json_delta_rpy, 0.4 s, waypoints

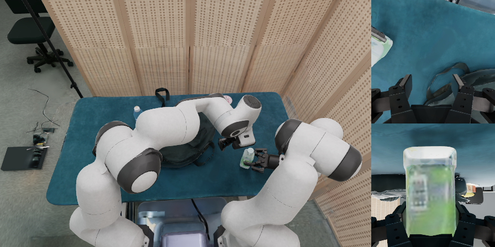R 381 -337 89, 32 90 -31, -94 34 0, 53. L 376 -214 221, -3 10 -99, -29 95 10, 52. Camera -106 -11 1138, 56 0 -83, 0 -100 0

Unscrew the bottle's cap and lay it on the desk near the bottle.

{"right": {"position": {"x": 4.0, "y": 0.0, "z": -16.0}, "rotation": {"roll": 3.0, "pitch": -0.7, "yaw": 3.6}, "grip": 0.16}, "left": {"position": {"x": 10.3, "y": -110.0, "z": -10.0}, "rotation": {"roll": -5.2, "pitch": -1.7, "yaw": -25.6}}}
